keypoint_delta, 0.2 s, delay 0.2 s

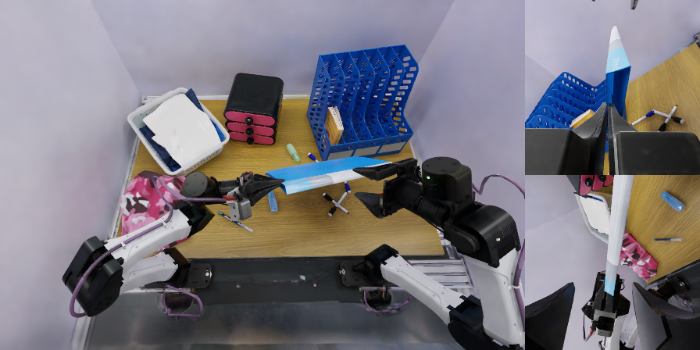R 228 590 312, -39 57 72, 16 81 -56, 60. L 42 648 340, 98 -20 -1, 13 68 -72, 1. Camera 962, 0 87 49, 100 0 0

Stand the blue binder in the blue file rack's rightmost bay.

R500500500499497502501504497 L483485498498489507498495499
